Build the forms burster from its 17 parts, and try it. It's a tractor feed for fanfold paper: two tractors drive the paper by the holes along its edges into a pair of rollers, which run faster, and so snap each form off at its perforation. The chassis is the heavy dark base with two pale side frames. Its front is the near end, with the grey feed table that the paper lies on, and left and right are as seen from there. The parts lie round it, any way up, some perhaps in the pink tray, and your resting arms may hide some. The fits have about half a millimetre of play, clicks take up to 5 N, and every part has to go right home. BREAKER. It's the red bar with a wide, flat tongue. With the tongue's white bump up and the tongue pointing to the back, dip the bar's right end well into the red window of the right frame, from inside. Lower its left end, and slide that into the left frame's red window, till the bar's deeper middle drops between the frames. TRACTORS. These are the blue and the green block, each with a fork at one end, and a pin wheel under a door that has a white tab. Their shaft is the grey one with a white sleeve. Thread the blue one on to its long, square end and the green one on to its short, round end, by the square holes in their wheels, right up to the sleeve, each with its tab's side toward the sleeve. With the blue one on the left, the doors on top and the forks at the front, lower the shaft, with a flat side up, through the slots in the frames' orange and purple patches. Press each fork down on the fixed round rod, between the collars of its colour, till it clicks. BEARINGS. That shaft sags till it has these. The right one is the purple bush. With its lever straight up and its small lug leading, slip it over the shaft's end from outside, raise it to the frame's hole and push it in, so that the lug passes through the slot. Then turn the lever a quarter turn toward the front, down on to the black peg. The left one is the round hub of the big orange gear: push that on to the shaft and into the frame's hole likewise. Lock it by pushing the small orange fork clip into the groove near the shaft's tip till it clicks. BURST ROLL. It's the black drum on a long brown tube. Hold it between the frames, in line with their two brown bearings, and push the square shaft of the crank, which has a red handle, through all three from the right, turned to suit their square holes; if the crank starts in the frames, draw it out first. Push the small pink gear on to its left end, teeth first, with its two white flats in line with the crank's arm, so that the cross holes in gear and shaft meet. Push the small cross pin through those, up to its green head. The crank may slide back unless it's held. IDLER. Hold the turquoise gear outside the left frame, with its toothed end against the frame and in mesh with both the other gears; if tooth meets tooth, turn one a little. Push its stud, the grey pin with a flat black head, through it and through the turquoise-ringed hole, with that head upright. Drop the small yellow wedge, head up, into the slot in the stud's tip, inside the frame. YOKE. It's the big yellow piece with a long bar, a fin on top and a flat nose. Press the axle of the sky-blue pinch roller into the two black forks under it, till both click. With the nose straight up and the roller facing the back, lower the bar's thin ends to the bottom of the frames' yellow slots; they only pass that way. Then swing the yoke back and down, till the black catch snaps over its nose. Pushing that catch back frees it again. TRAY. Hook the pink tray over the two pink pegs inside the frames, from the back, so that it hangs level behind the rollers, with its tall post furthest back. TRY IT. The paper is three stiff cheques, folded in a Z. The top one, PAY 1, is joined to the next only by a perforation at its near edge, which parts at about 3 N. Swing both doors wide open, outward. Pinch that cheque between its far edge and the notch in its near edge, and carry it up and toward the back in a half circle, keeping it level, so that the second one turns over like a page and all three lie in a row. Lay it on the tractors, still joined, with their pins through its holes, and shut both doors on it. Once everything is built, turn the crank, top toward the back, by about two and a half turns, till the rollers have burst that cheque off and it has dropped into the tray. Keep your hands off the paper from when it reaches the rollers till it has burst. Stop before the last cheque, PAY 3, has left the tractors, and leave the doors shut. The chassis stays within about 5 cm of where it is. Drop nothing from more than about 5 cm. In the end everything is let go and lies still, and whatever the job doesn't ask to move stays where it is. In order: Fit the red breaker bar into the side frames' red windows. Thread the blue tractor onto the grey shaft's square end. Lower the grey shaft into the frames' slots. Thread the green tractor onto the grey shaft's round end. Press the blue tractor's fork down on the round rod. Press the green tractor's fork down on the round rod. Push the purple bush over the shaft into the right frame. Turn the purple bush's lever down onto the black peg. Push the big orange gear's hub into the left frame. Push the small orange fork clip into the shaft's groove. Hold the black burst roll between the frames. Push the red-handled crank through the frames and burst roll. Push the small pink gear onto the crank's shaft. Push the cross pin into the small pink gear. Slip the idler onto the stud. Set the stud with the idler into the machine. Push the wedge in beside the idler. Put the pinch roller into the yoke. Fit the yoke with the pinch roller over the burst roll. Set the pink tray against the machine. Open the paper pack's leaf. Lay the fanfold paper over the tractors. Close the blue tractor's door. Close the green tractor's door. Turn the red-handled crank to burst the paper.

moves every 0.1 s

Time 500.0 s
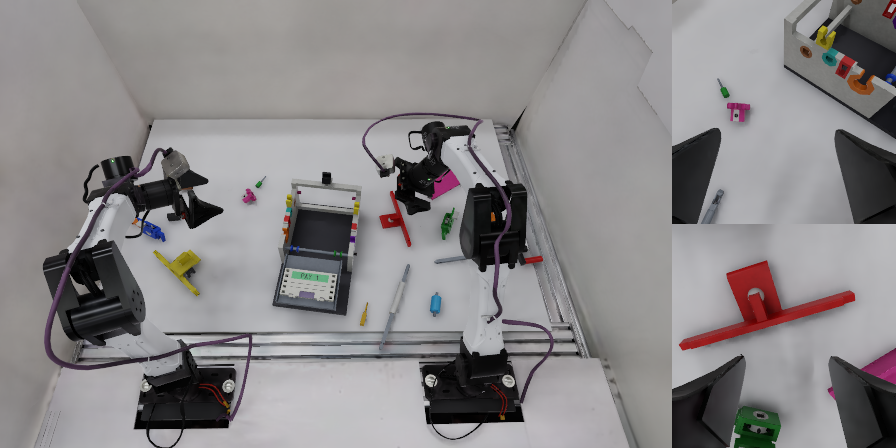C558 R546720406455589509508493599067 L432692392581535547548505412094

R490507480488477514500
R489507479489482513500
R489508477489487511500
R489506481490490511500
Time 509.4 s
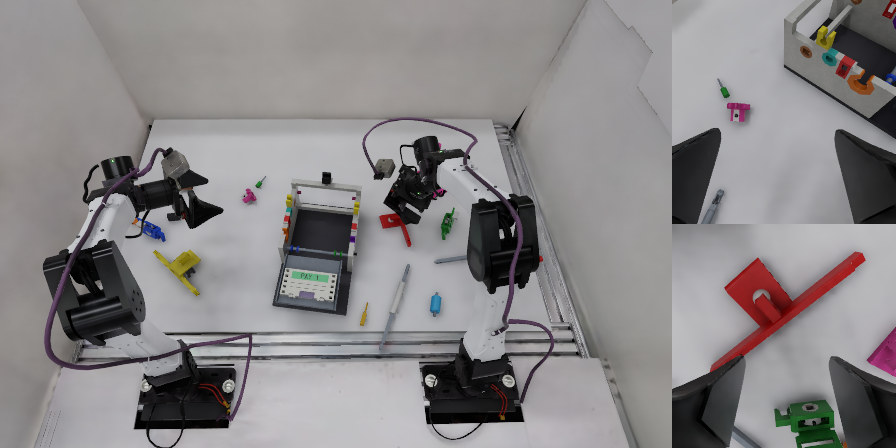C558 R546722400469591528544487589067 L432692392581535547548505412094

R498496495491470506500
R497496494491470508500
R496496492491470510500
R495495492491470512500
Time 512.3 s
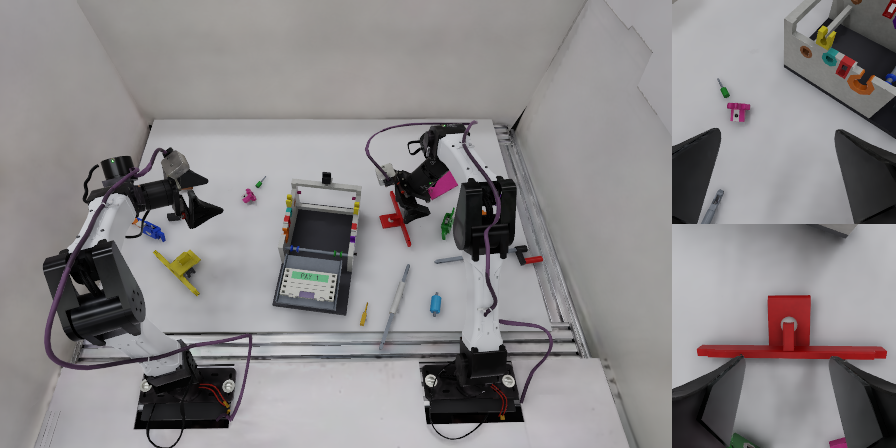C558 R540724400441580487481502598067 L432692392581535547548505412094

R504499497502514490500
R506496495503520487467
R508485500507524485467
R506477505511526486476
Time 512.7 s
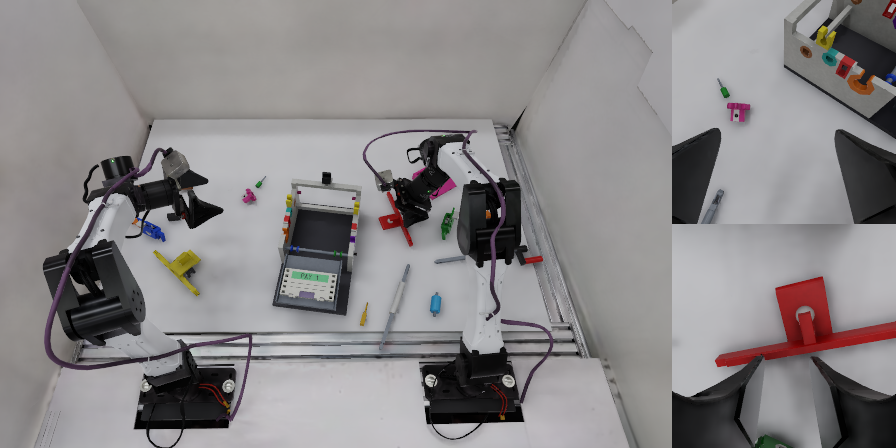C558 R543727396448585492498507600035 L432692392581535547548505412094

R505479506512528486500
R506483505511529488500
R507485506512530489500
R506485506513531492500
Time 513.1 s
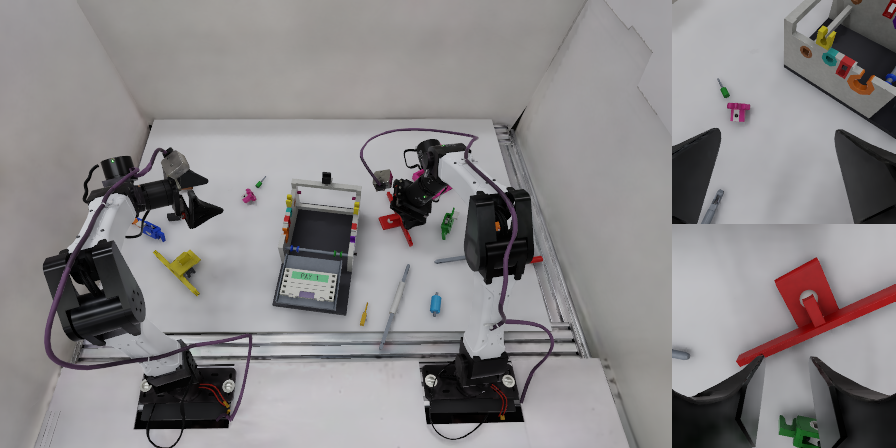C558 R544725393457590507522503597034 L432692392581535547548505412094

R506483506514532493500
R505481507515532496500
R504480508516532497500
R504482508517532499500
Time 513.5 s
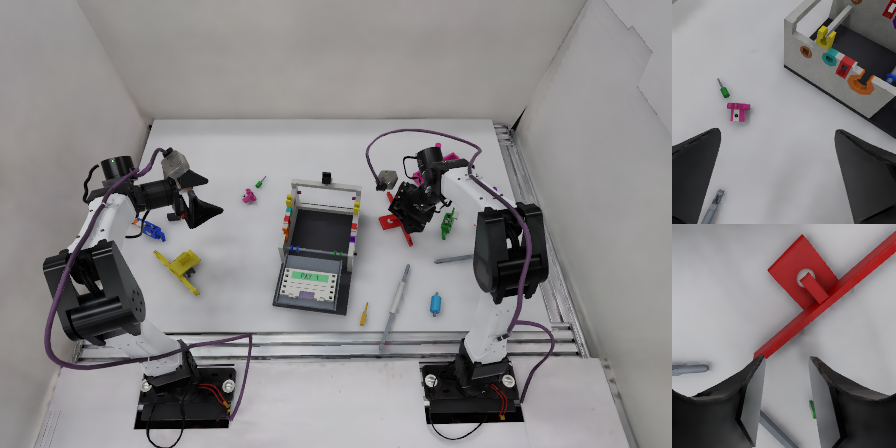C558 R546723389466591523547495588034 L432692392581535547548505412094

R503482508517532501500
R502482508518532503500
R502481509519531504500
R502481509519531506500
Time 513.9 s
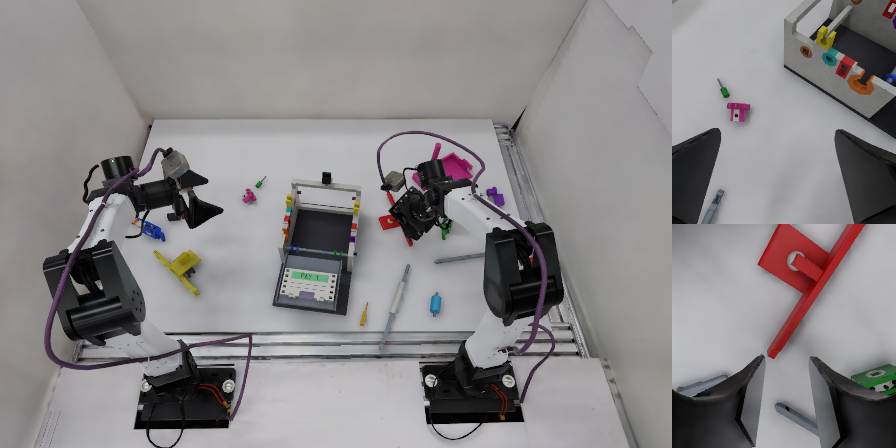C558 R547722385473589538569490572034 L432692392581535547548505412094

R502480510520531507500
R502481511520531509500
R502481510520530510500
R501481510521530512500
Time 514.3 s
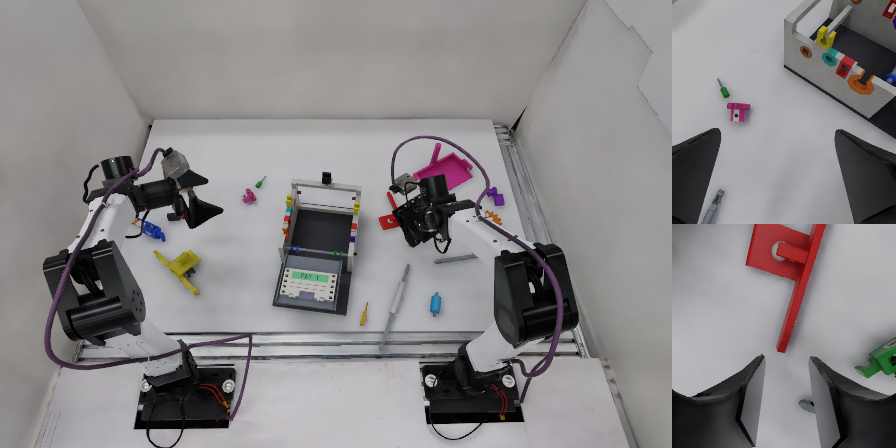C558 R548722382479584550583488554034 L432692392581535547548505412094

R501480510521529513500
R501482510522529515500
R501483511522529516500
R500489517520522512500
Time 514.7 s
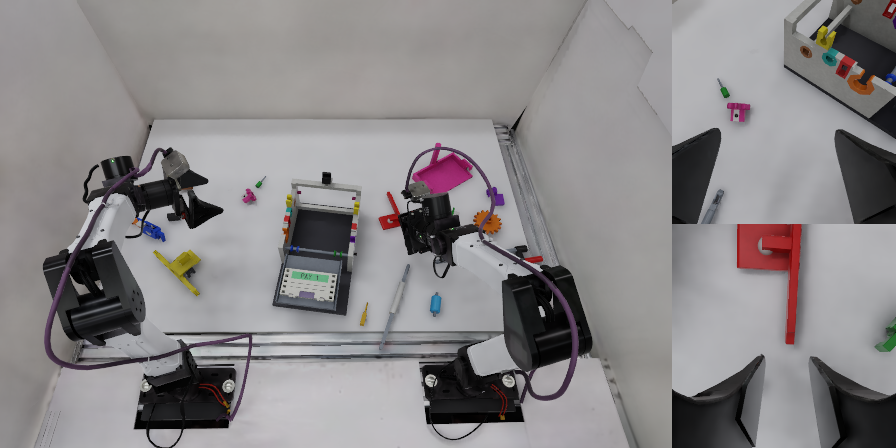C558 R549724378484576563595495530034 L432692392581535547548505412094

R499491523517516509500
R498491528515511505500
R499494526513508503500
R500497521510506502500
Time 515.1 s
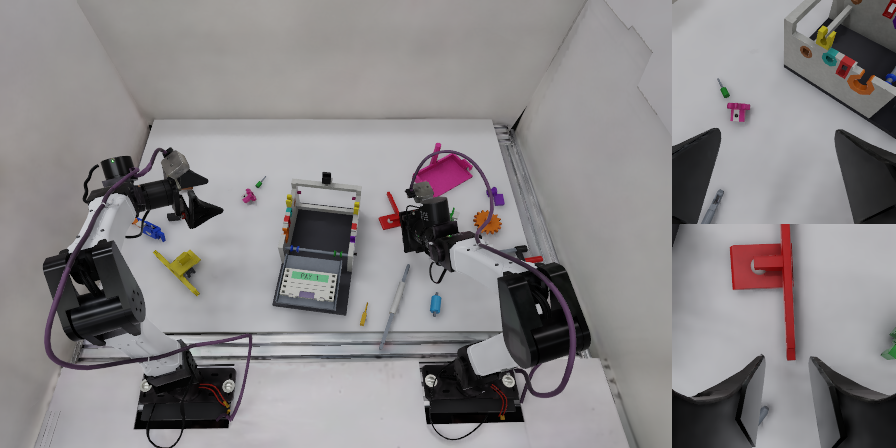C558 R548725382486571569597498523034 L432692392581535547548505412094

R500497518510505501500
R500497517509505501500
R500497516509505501500
R501497515509505501500
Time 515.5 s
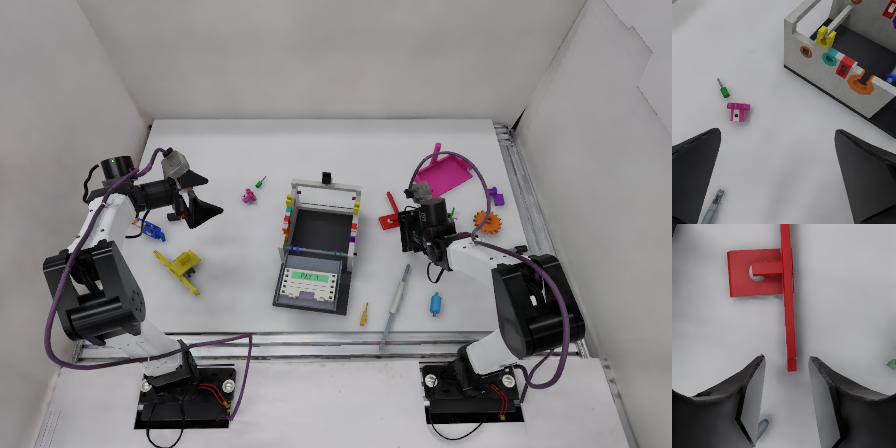C558 R548727383485570570597498522034 L432692392581535547548505412094

R502494514509505501500
R502492512509505500500
R502490512508505500500
R501490511508504500500
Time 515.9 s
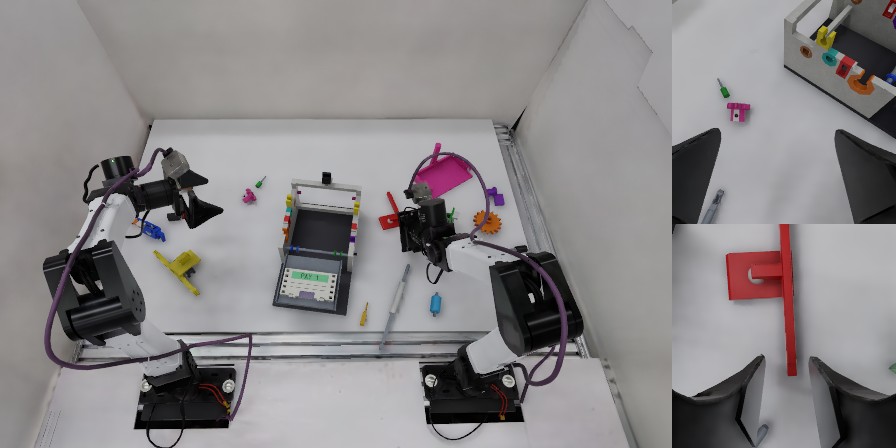C558 R547728384485570570598498522034 L432692392581535547548505412094

R503490511508505500500
R502490511508505500500
R502491510507504500500
R500492508506503500500
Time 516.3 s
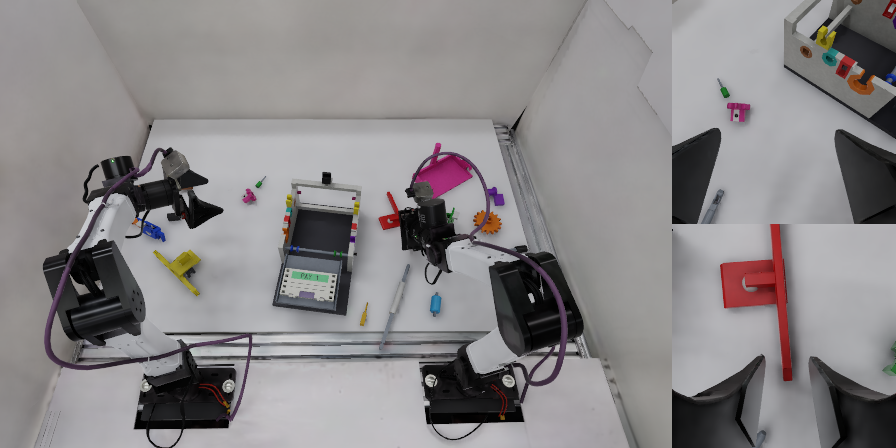C558 R548727385488567573598497519034 L432692392581535547548505412094

R500494506504501501500
R499496503
R500498501
hold
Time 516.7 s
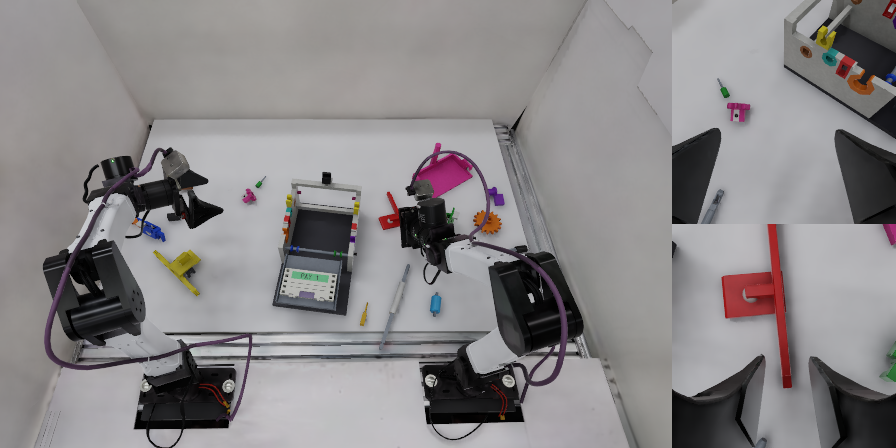C558 R548726387489565576598497517034 L432692392581535547548505412094

hold
hold
R499500498
R499499498
R499499498
R499499499
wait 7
R500492500499499499500
R500483501499499498500
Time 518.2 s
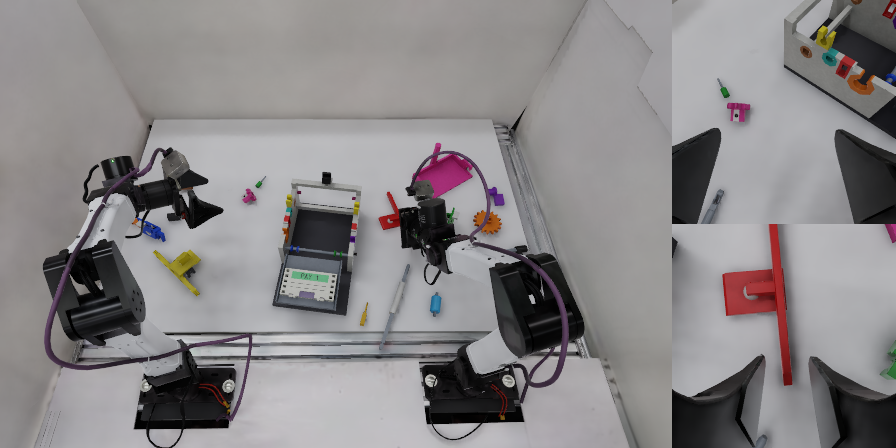C558 R548726386488566575598497518034 L432692392581535547548505412094

R499480505496493494533
R498479513495487490533
R498485516493482487524
R500497512490479484500
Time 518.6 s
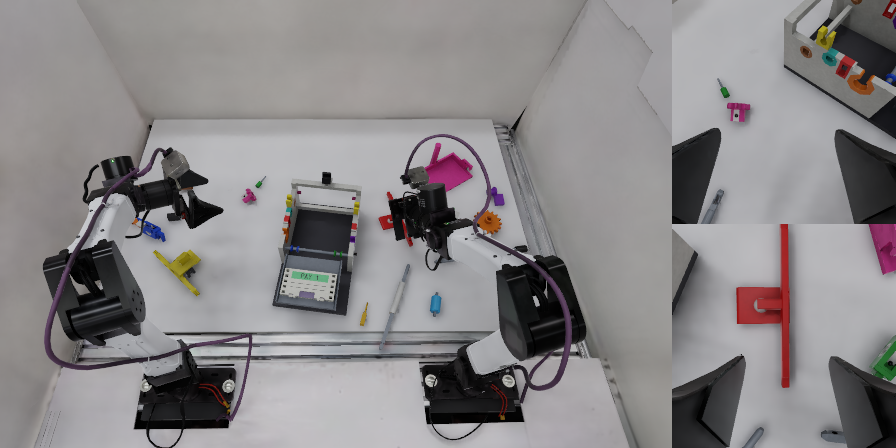C558 R546718390485568572595491529067 L432692392581535547548505412094

R504509507486478483500
R506511506486476483500
R505508507487475485500
R504506507488474486500
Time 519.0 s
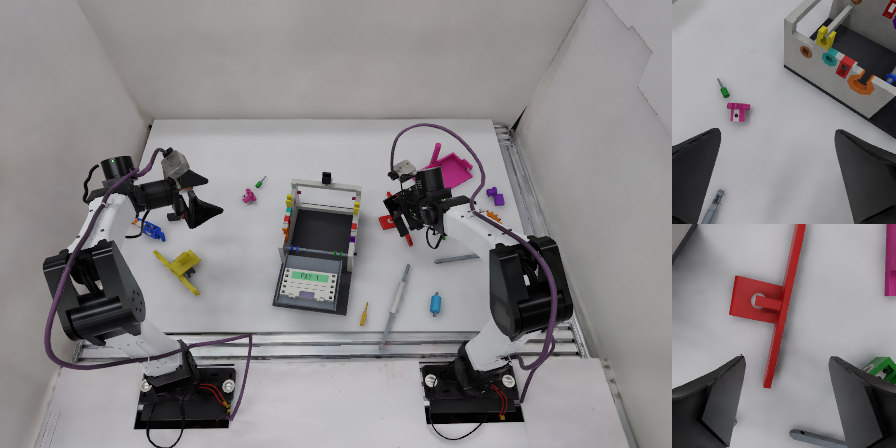C558 R546719393481578560585482549067 L432692392581535547548505412094

R503506507488473488500
R503507506487473489500
R504507505487472491500
R504508504487472492500
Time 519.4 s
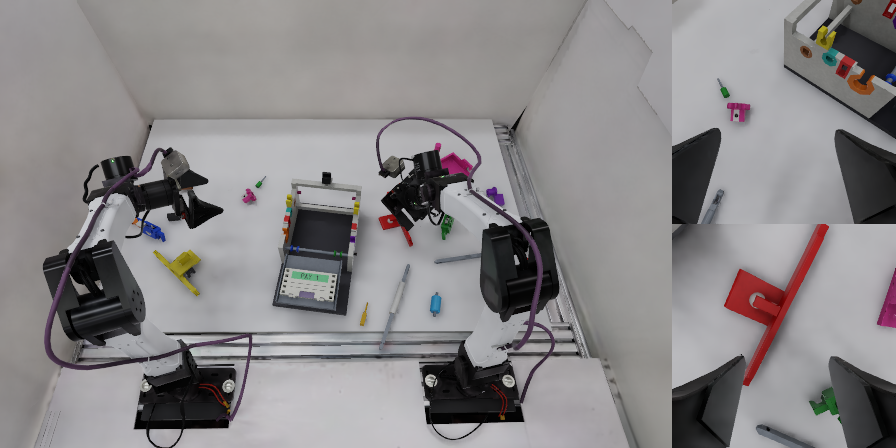C558 R546719396477584549571480568067 L432692392581535547548505412094

R503508502488471494500
R502508501488471495500
R501508500488470497500
R501508500488470498500
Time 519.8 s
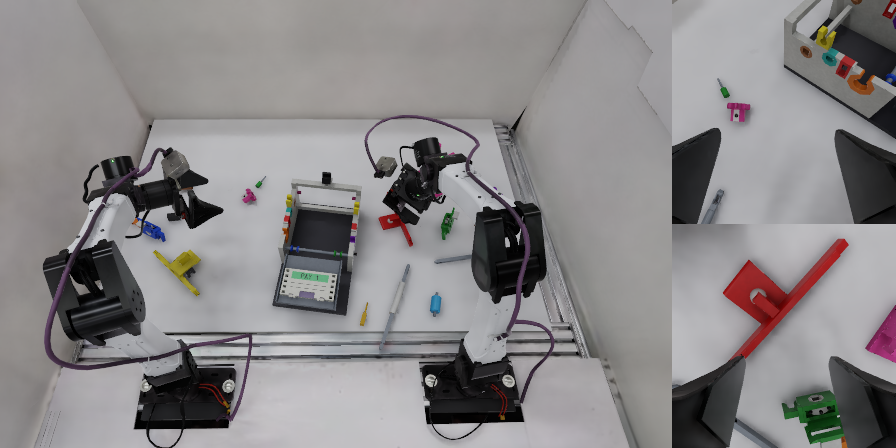C558 R546719399470590533547484587067 L432692392581535547548505412094

R500508499488470500500
R500508497488470502500
R499508495488470504500
R498507494488470506500
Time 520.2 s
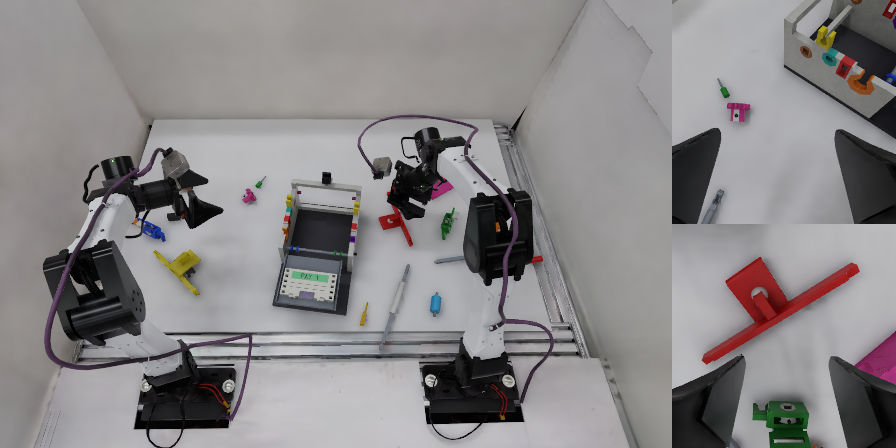C558 R546720402463591518522490597067 L432692392581535547548505412094

R497507492489470508500
R495507491489470510500
R494506488489471512500
R493506488490471514500
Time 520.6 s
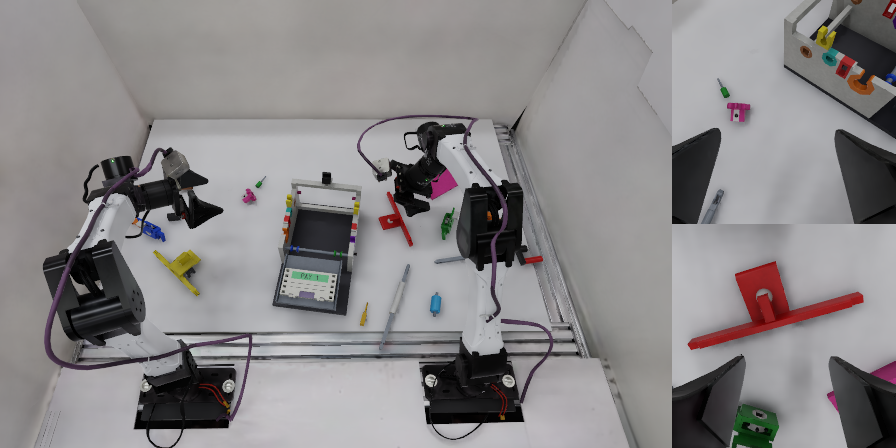C558 R544720404455589503496495600067 L432692392581535547548505412094

R492507485490477513500
R492509483491483511500
R492509483492488509500
R491508486493490508500
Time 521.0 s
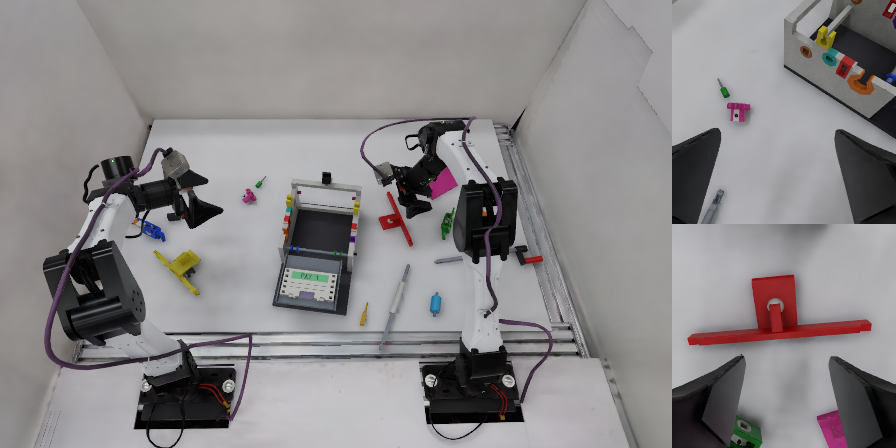C558 R542722403449585492479497598067 L432692392581535547548505412094

R491510489493492508500
R492510491493493507500
R493508491494495506500
R495505491494497505500
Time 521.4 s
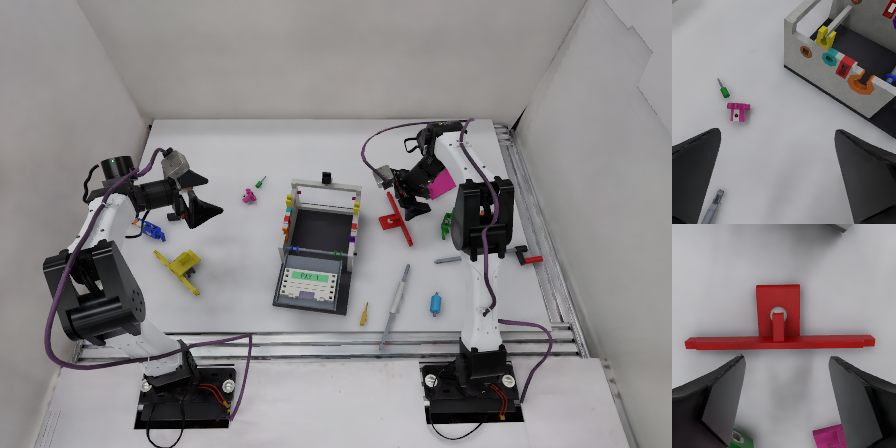C558 R541724402447584488474497596067 L432692392581535547548505412094

R496503491494499504500
R496503491494499504500
R497503491494500504500
R497503493495500503500
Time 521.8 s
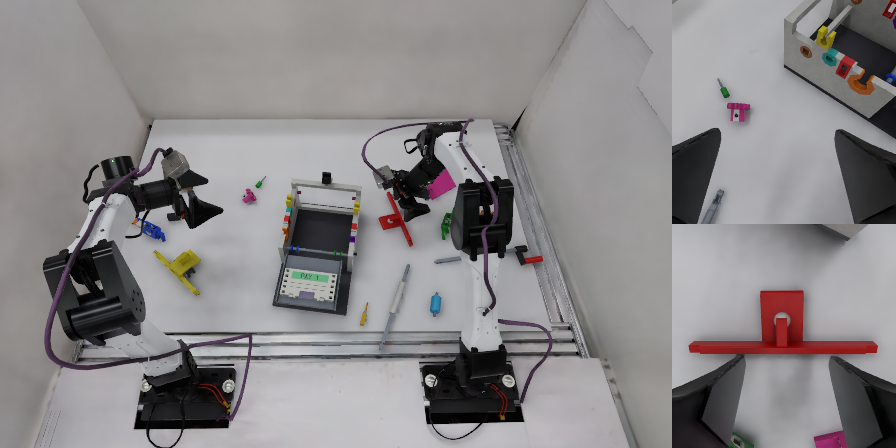C558 R540724401445582485472498596067 L432692392581535547548505412094

R499503495496500502500
R500501498
hold
R502499501
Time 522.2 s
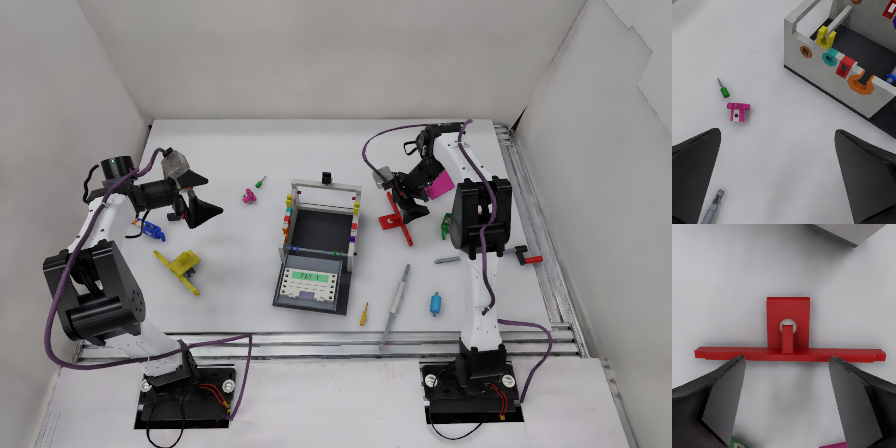C558 R539725400443581483472501596067 L432692392581535547548505412094

R502499501
R502500501
hold
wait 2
R503498500501507495500
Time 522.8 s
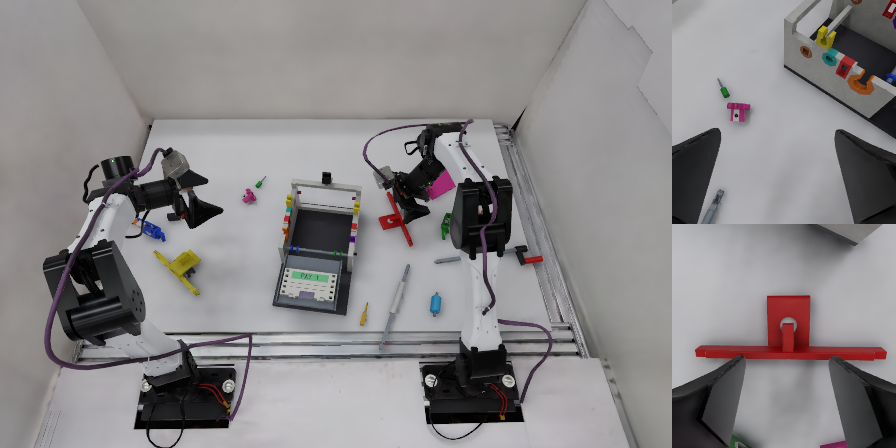C558 R540724400443581483472501596067 L432692392581535547548505412094

R506497499502514491500
R508495497503521488467
R509487499507525486467
R508481505510527487476
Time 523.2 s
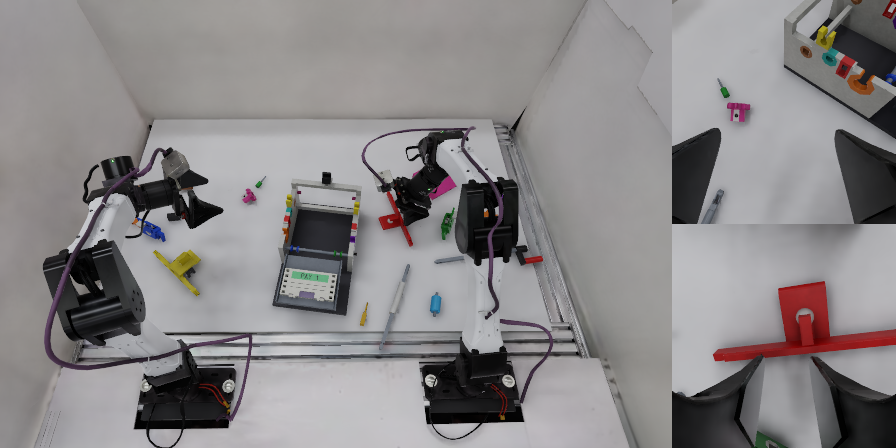C558 R543726396448585490490506599035 L432692392581535547548505412094

R507482507512528488500
R505486506511529489500
R505490504511530490500
R504489505511531493500
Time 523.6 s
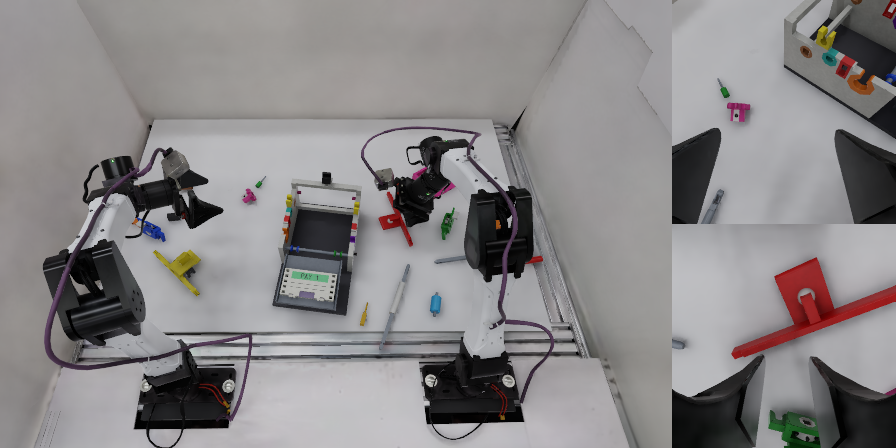C558 R545723394455589503512502599034 L432692392581535547548505412094

R505488506513531494500
R504486506514531496500
R504486506514531498500
R502486506515532500500
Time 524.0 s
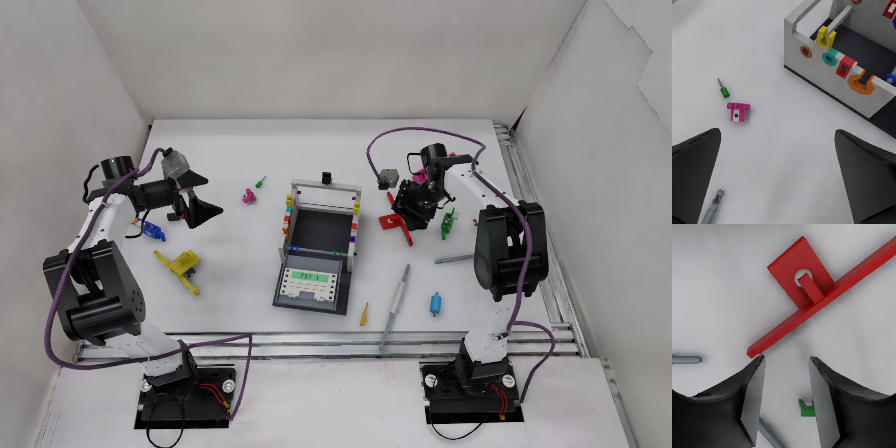C558 R547721390463590521540495591034 L432692392581535547548505412094

R502486507515532501500
R502487506516532503500
R501486507517531504500
R501487507517531506500
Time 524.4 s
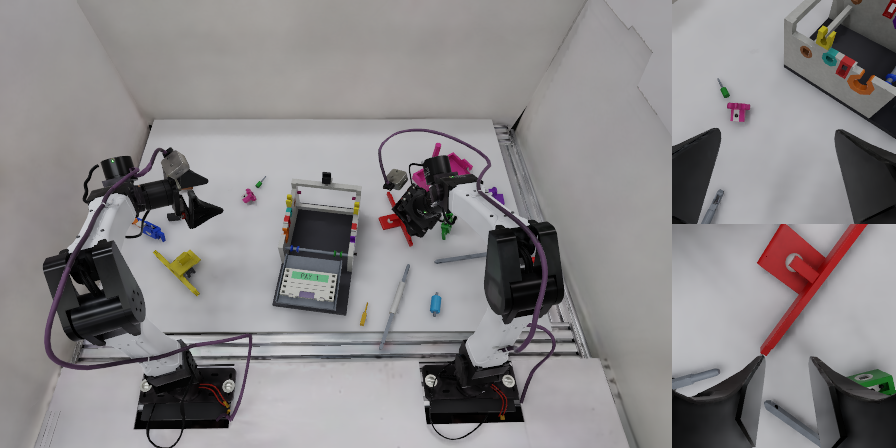C558 R548721386469588537563490577034 L432692392581535547548505412094

R501485508518531508500
R500485508518530509500
R501485508518530511500
R500485508519529512500
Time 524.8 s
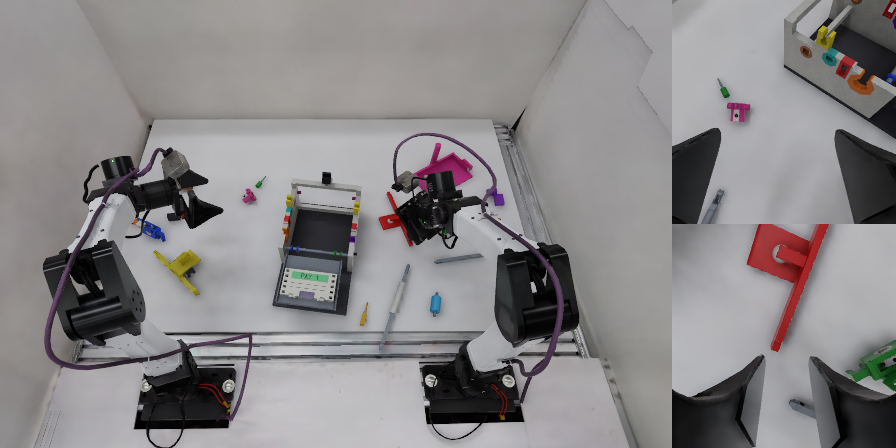C558 R549720383474582551581490557034 L432692392581535547548505412094

R500486508519529513500
R500488507520528514500
R499489508520528516500
R499494515518522512500
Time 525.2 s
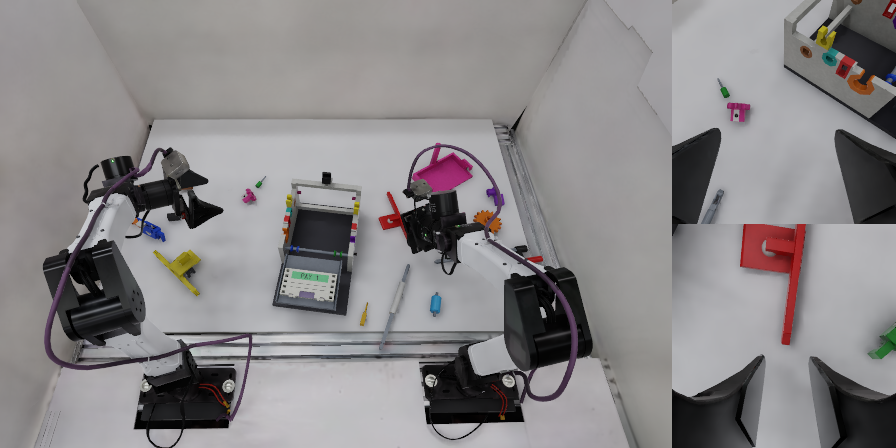C558 R550722379479575562593496537034 L432692392581535547548505412094

R498495521516516509500
R496495526514510505500
R496498523512507503500
R497502519509506502500
